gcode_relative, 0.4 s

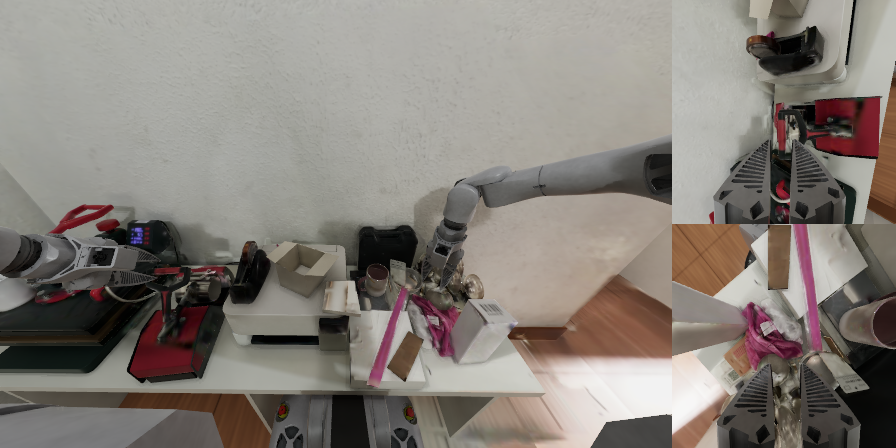R 377 -303 146, 2 -1 -100, 61 79 0, 50. L 267 527 313, 64 5 -77, -77 -5 -64, 36. Base. Camera -116 25 703, 84 2 -54, 1 -100 -1

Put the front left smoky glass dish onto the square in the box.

T1 G91 G1 X16.6 Y-43.1 Z3.8 A0.5 B0.4 C-5.4 S57.9
T2 G91 G1 X0.0 Y0.0 Z0.0 A0.0 B0.0 C0.0 S37.3
